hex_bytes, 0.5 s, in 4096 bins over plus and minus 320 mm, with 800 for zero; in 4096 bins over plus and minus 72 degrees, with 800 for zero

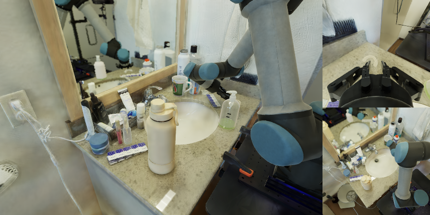R 377 449 855, 82 57 0, 0 0 -100, 36. Camera 499, 0 51 86, 100 0 0

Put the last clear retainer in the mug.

81D8038E07C27FD830954
